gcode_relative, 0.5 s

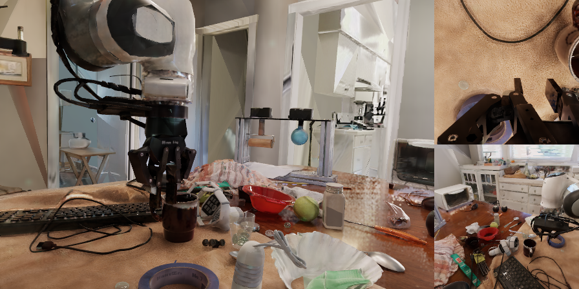R 449 41 103, -3 -2 -100, 99 16 -4, 29. Camera 173 -394 249, 67 73 -9, 74 -67 4

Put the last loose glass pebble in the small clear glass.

G91 G1 X-55.4 Y-29.8 Z-26.9 A0.0 B-0.1 C1.8 S30.0
